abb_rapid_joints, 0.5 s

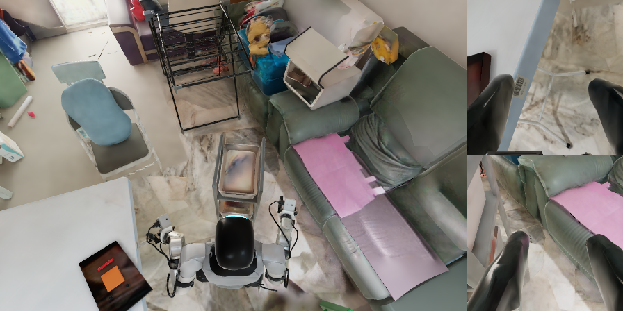R joints 12 -8 -19 -33 11 41 2, 288 -258 819, 91 -22 -35, -24 -97 0, 44. L joints 22 14 23 -52 -25 82 39, 140 345 799, 38 72 -58, 53 -69 -49, 59. Camera -172 5 1941, 53 -1 -84, 0 -100 1
T_ROB_R: MoveAbsJ [12.1,-8.2,-18.9,-33.5,11.2,40.7,1.7], vmax, fine, tool0;
T_ROB_R: g_MoveTo 44.0;
T_ROB_L: MoveAbsJ [22.3,14.0,23.2,-52.0,-25.2,82.1,39.0], vmax, fine, tool0;
T_ROB_L: g_MoveTo 58.6;

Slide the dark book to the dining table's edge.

T_ROB_R: g_MoveTo 44.6;
T_ROB_L: MoveAbsJ [34.0,13.5,-5.3,-35.6,-8.4,80.1,74.2], vmax, fine, tool0;
T_ROB_L: g_MoveTo 50.7;
